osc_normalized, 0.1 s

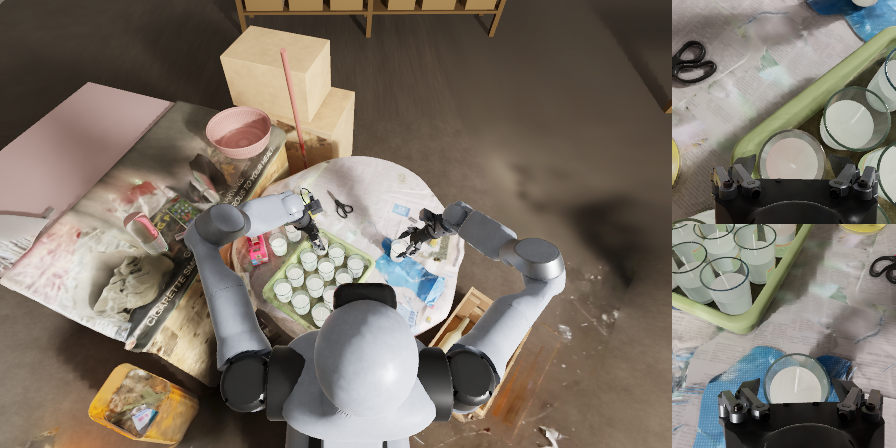R 565 -202 74, 10 55 -83, 99 -17 0, 82. L 599 99 71, 11 -33 -94, -95 -31 0, 82. Camera -136 38 1261, 57 0 -82, 0 -100 -1

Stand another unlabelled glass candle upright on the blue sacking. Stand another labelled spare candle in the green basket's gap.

[-0.002, 0.000, 0.027, 0.000, 0.000, 0.000, -0.85, -0.001, 0.005, 0.022, 0.000, 0.000, 0.000, -0.85]
